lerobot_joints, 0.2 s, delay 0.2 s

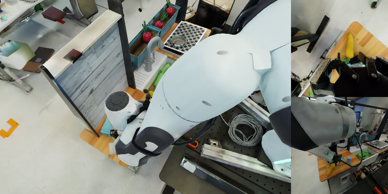R joints 41 49 -13 -113 26 159 58, 511 245 85, -2 -2 -100, 76 65 -3, 58. Camera 316 408 848, 29 -43 -86, -83 -55 0
{"j1.pos": 41.2, "j2.pos": 49.4, "j3.pos": -13.1, "j4.pos": -113.2, "j5.pos": 25.6, "j6.pos": 158.9, "j7.pos": 58.3, "grip.pos": 69}

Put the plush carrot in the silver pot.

{"j1.pos": 37.4, "j2.pos": 60.7, "j3.pos": -9.5, "j4.pos": -104.4, "j5.pos": 26.4, "j6.pos": 163.7, "j7.pos": 57.8, "grip.pos": 63}
